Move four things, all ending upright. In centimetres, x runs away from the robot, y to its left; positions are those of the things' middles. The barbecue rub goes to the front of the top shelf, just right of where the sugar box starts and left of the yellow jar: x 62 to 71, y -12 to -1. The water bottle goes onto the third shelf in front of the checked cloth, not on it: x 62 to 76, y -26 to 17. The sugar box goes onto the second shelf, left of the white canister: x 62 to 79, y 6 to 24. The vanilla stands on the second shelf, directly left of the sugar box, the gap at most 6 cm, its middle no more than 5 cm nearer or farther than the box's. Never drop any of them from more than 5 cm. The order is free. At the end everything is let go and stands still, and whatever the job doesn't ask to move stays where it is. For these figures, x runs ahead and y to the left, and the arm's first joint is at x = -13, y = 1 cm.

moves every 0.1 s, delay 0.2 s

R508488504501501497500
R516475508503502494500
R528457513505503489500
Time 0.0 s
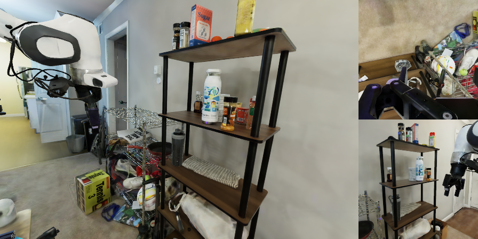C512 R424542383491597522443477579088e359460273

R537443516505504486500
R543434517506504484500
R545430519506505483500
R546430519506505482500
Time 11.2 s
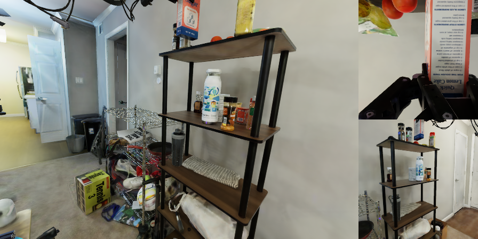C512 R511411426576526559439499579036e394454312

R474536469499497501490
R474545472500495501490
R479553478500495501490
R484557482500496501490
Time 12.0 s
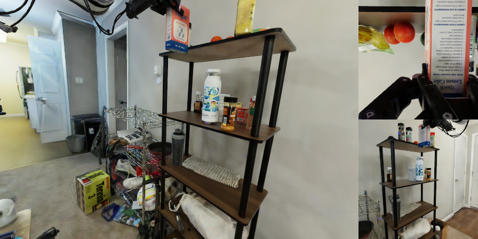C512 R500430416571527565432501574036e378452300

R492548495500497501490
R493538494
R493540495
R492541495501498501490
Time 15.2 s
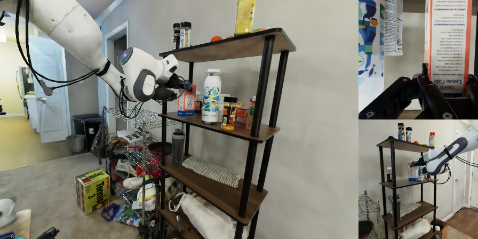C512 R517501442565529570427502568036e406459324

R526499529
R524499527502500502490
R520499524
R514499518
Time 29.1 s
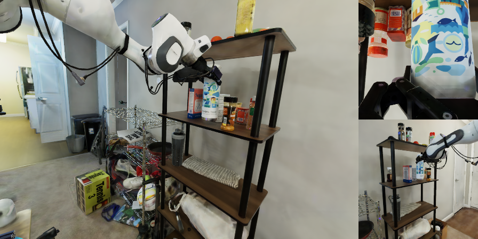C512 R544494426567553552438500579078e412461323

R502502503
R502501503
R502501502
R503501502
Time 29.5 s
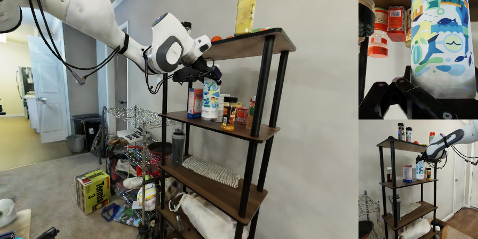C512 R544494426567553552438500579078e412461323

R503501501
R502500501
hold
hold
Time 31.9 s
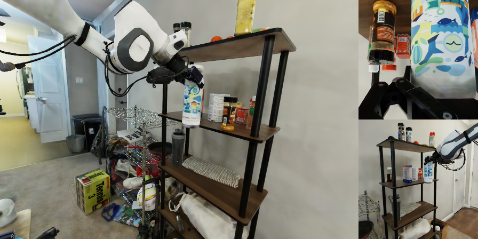C512 R521500406565556551439499579078e391452304

R493537485
R497538489499501500490
R500539491
R502544490499501500490
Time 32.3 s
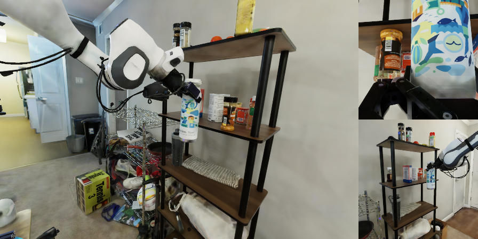C512 R519513401565557550440499580078e392452304

R502536491
R502539491
R502540492500501499490
R502544492
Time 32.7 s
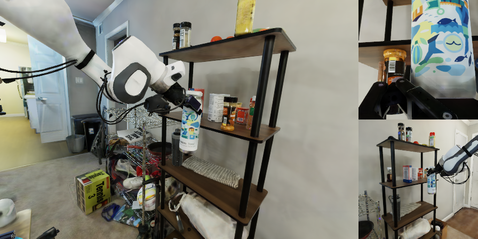C512 R521525399565559548441499581078e396453307

R500536494499500499490
R500537494499500500490
R500538494
R501542493500501500490
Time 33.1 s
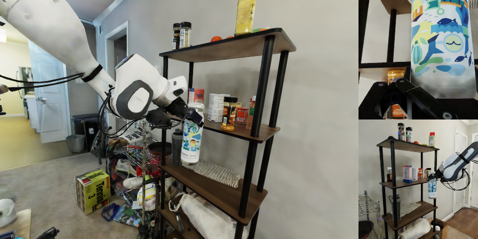C512 R523537397566560546442500582078e401455311

R500535493
R501537492
R502539492501501500490
R503543491
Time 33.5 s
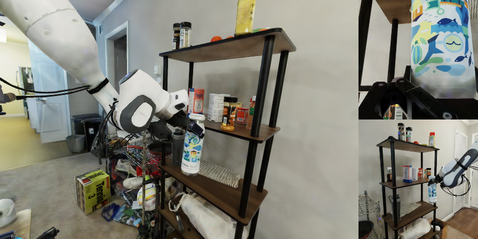C512 R524548396565561545443500582078e407457316

R502534491500501500490
R504536493
R507536495
R511539496501501499490
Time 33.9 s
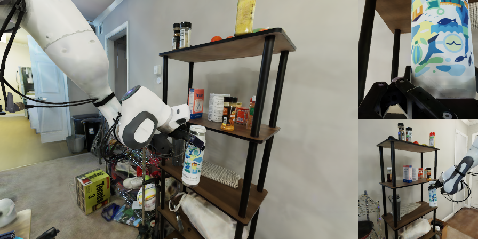C512 R525560395565562543444500583078e413461321

R510531497
R518528504
R526525511502501497490
R533524515503501496490
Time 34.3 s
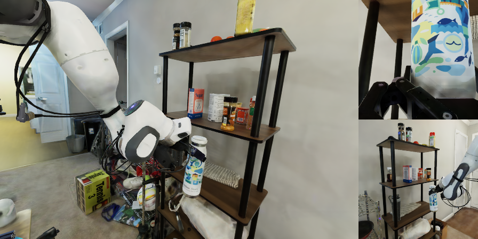C512 R528572393565563542445501584078e420466326

R527518513503500497490e530525510
R531513516504500496490e530526508
R536507519504500496490
R542502523504500494490
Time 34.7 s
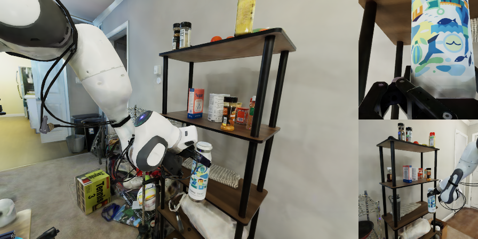C512 R535579397566562542446501584078e427473332

R534500519503500494490
R533501520502500495490
R531501519502499495490
R531500518502499496490
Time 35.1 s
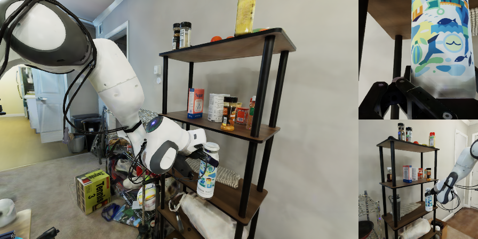C512 R544581403568559544446499584078e434480334

R529500516502500496490
R525501513501500497490
R517501508
R512504505
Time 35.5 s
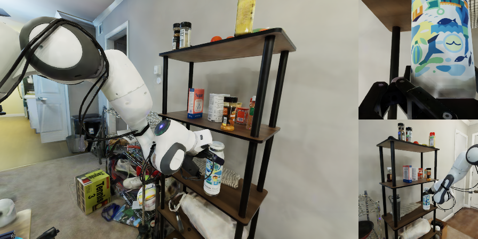C512 R552581408570555545446499584078e438486337

R509506503
R507508501
R507509501
R506509500
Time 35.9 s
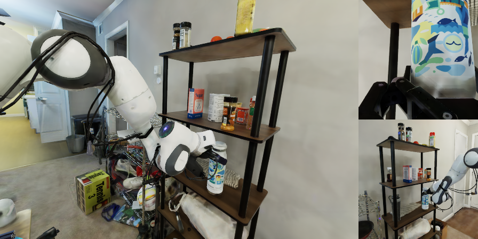C512 R556582410571554546446500584078e440490338

R506509500500500499490
R506507500
R505504499
R504501499
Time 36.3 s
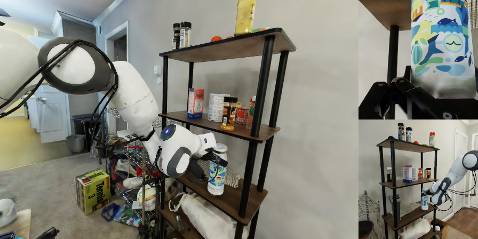C512 R557585411571554546446500584078e441493339

R503499498
R501499497
R501499497
R501499496
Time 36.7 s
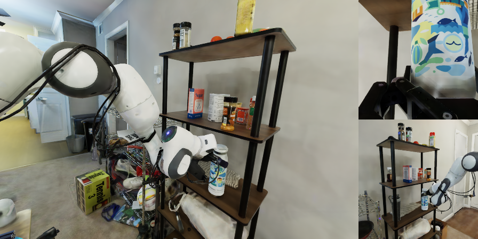C512 R558586412571553546446500584078e442494340

R500499497
R500499498
R499499499
R498499499
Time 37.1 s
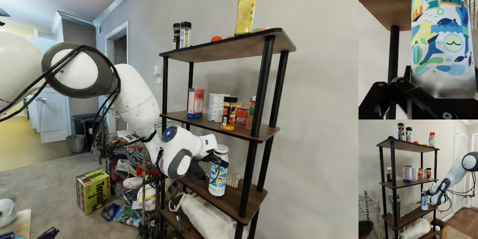C512 R558586411571553546446500584078e443494339

R498499500
R498499499
hold
hold
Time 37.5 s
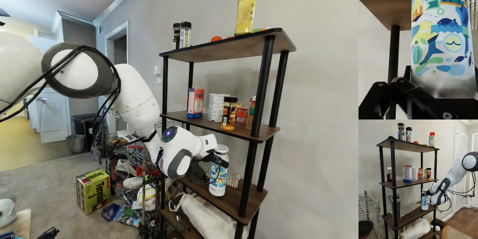C512 R558586411571553546446500584078e443494339

R498500499
R498501499
R498501499
hold
hold
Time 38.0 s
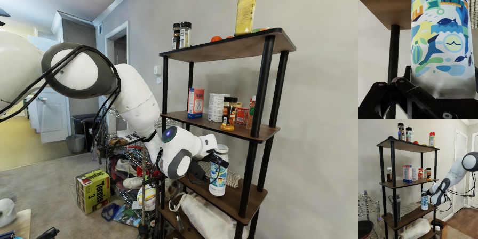C512 R558586411571553546446500584078e443494339

hold
hold
R500499500500500501514
R500499500500500501510
R500499500500500501510
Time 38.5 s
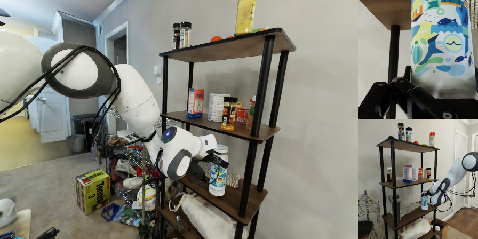C512 R558586411571553546446500584078e443494339

R499500499500500501506
R499503499
R498506499
R498506499
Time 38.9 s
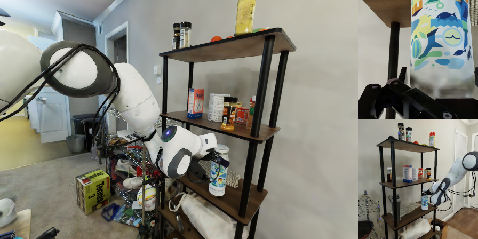C512 R559584411572552546446500584088e443494339

R498506499
R499505499
R500504500
R500502500
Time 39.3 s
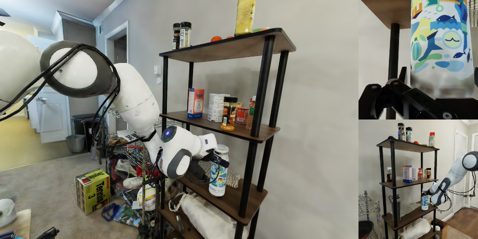C512 R558585411572552546446500584088e443494338

R489500494499500501500
R478498487498500502500
R467496479498500503500
R458491474497500503500
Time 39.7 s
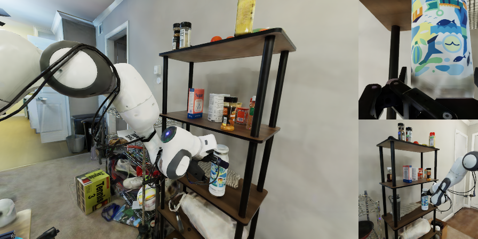C512 R557586410571554546446500584088e442493338

R454487472498500503500
R452482471498500502500
R452478469498500502500
R455476469498500502500
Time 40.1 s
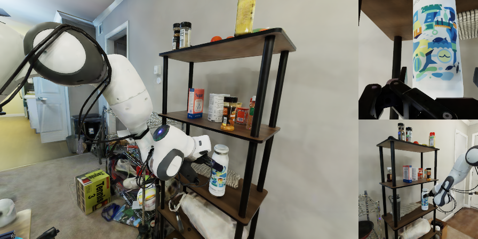C512 R548587404569558544446499584088e438486336

R462460470499500499500
R469445472500500497500
R482431476502501494500
R492423480503501492500
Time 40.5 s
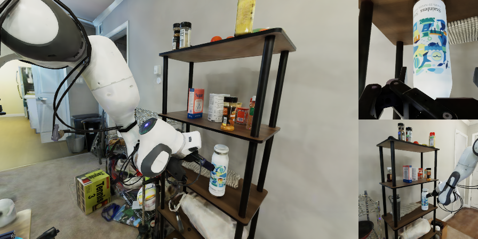C512 R537581397567560543447498585088e431476331

R499420483503501492500
R503421485503501492500
R505423486502502493500
R506425486502502493500
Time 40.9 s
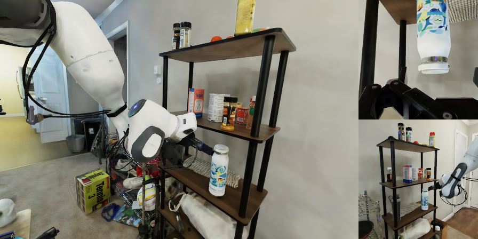C512 R535560394572553545447498585088e421466324

R507425486502502493500
R507426486503502493500
R507435488502502494500
R507443489502502494500
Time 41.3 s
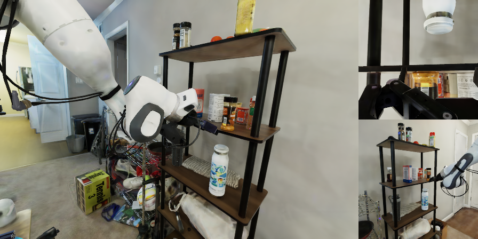C512 R537538391576546546449499586088e412459317

R506462492501501496500
R507478494
R507489496
R507495496
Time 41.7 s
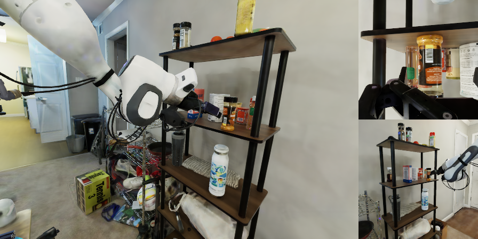C512 R537523389578541547449499586088e406456313

R507495497
R507495497
R506495498
R505495500
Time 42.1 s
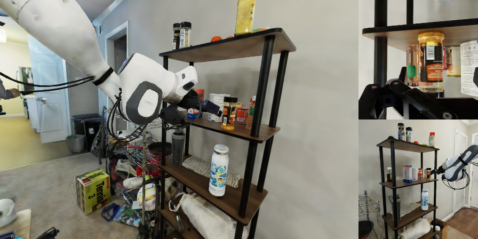C512 R538522389579541546450499586088e405456312

R503497502
R502498503
R500500503
R500501503
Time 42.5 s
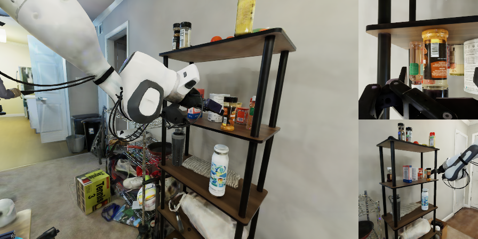C512 R539521388579541546450500587088e406456312

R500501502
hold
hold
hold
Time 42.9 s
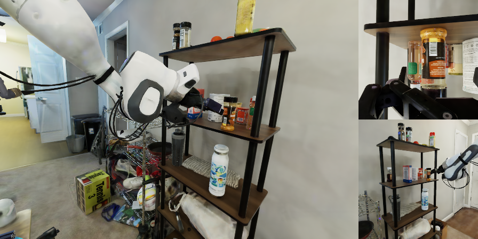C512 R539520388579541546450500586088e406456312

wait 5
R509500506500501500486
R519499512500501500486
R530500520500501500488
R537500524
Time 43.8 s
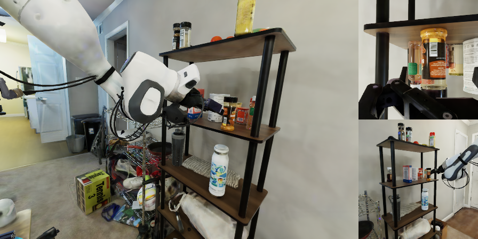C512 R540521389579541546450500587082e407456313

R533501520
R532501519
R529501517
R526500515
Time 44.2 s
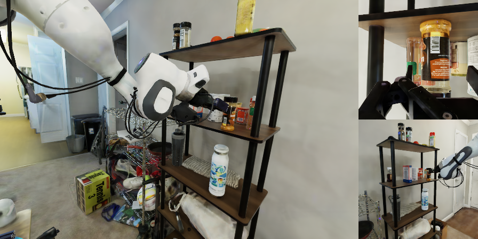C512 R548520394579541545450501587074e412459317

R522499512
R519499510
R516500508
R514500507
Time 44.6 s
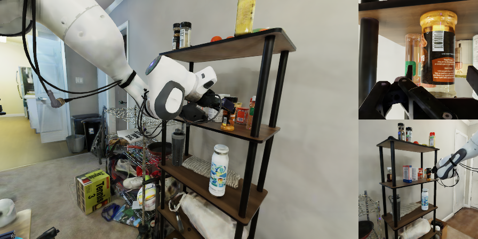C512 R554520398579541545450502587074e417462320

R513500507
R512500506
R511500506
R510501506
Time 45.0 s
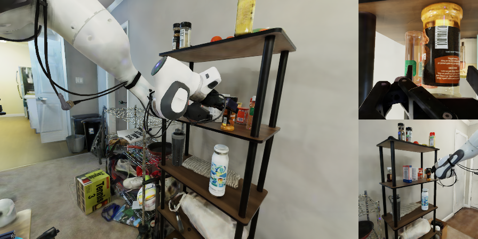C512 R558520400580541545450502587074e420464322

R507501504
R505501503
R503500501
hold
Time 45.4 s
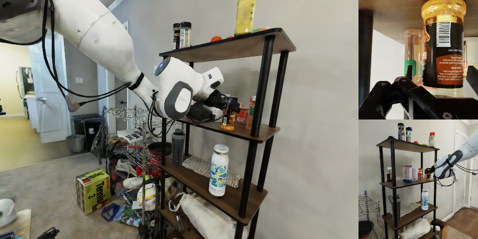C512 R560520402580540545450502587074e421465323

hold
hold
hold
hold
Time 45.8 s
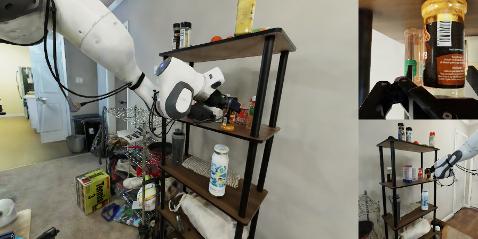C512 R561520402580540545450501587074e422466323

hold
hold
hold
hold
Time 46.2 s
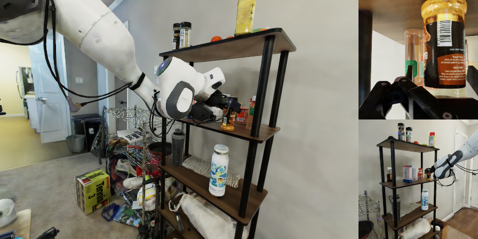C512 R561520402579541545451500587074e422466323

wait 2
R500501500500500500460
R500501500500500500460
R500500500500500500460
R500500500500500500460
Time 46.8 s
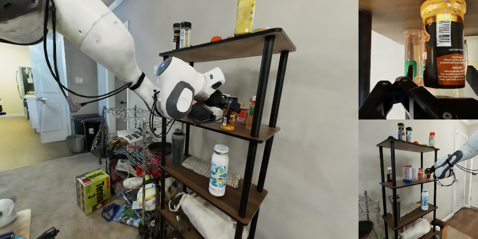C512 R561520402579541545450500587068e422466323

R500500500500500500460
R500500500500500500460
R500500500500500500460
hold
